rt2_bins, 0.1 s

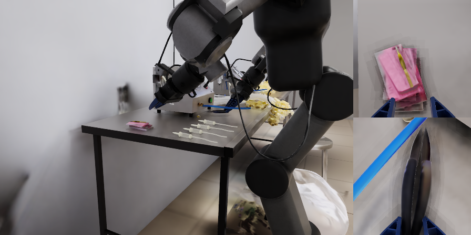R 258 -240 25, 49 45 -75, 68 -73 0, 18. L 413 146 87, 78 -11 -62, -14 -99 0, 30. Camera -117 952 265, 47 -86 -22, -88 -48 0

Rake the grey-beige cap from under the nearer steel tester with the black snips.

0 126 126 127 127 128 126 255 128 128 128 128 128 128 177
